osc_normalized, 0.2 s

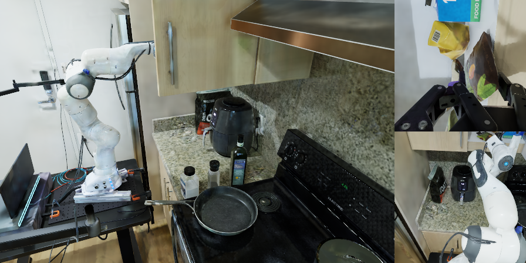R 638 -148 674, 99 0 -11, -11 1 -99, 47. Camera 75 -1266 920, 30 83 -47, 94 -35 0

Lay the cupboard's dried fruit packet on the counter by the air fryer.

[0.001, 0.000, 0.022, -0.003, 0.003, -0.007, 0.83]
